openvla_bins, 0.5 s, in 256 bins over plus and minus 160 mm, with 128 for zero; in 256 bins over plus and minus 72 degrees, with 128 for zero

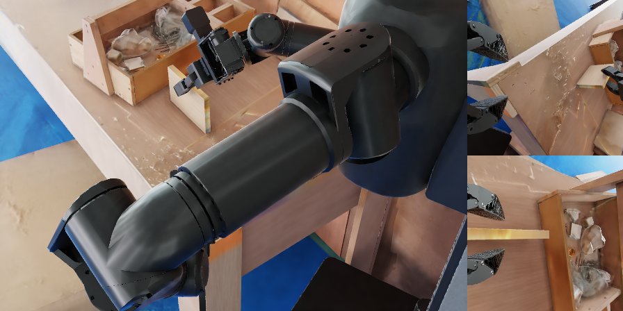R -109 -167 1512, -38 19 91, 81 -41 42, 46. L -84 137 1207, -1 -8 100, 100 -1 1, 55. Camera 1037, 0 -71 -70

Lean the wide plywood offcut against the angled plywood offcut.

127 131 133 128 128 128 127 128 128 128 128 128 128 153
